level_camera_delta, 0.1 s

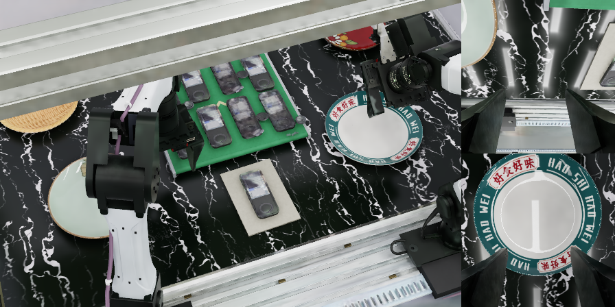R 307 1080 943, -19 83 53, 94 0 34, 64. L -109 1092 797, 1 100 2, 92 -1 40, 64. Camera 1198, 0 80 61, 100 0 0

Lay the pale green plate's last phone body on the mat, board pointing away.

R500500500 L411491485497508501501
